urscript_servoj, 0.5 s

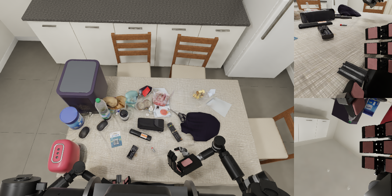R joints 123 -62 -134 -62 -52 -99 -52, 299 -191 206, 39 83 -41, -47 56 68, 44, tips -25 92 159, -30 137 164, -37 157 139, -34 178 114. L joints 77 60 138 86 71 75 160, 109 182 10, -22 -18 -96, -16 98 -15, 55, tips -24 -98 159, -25 -153 167, -31 -176 143, -30 -195 116. Camera 79 -17 1371, 47 1 -88, 3 -100 0
servoj([2.1545, -1.0821, -2.3331, -1.0783, -0.9105, -1.7299, -0.9089]) # right
rq_move(159) # right
set_thumb([-0.025, 0.092, 0.159]) # right
set_index([-0.030, 0.137, 0.164]) # right
set_middle([-0.037, 0.157, 0.139]) # right
set_ring([-0.034, 0.178, 0.114]) # right
servoj([1.3385, 1.0484, 2.4132, 1.4941, 1.2393, 1.3176, 2.7950]) # left
rq_move(140) # left
set_thumb([-0.024, -0.098, 0.159]) # left
set_index([-0.025, -0.153, 0.167]) # left
set_middle([-0.031, -0.176, 0.143]) # left
set_ring([-0.030, -0.195, 0.116]) # left

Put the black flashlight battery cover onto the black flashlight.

rq_move(160) # right
set_index([-0.030, 0.137, 0.165]) # right
set_middle([-0.037, 0.156, 0.139]) # right
set_ring([-0.034, 0.178, 0.115]) # right
servoj([1.3338, 1.0578, 2.4169, 1.4843, 1.2419, 1.3159, 2.7960]) # left
rq_move(141) # left
set_thumb([-0.024, -0.098, 0.158]) # left
set_index([-0.025, -0.153, 0.166]) # left
set_ring([-0.031, -0.194, 0.116]) # left
